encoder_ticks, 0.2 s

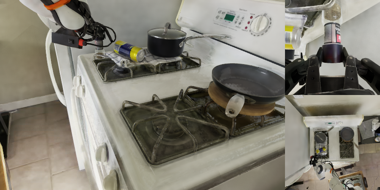R joints 27 15 7 -115 -122 170 125, 570 424 108, 75 34 -56, -42 91 -1, 41. Camera 231 -373 338, 50 68 -53, 82 -58 3
2353,2216,2128,740,657,3978,3465,41

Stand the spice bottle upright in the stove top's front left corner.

2351,2231,2133,760,644,3959,3490,1
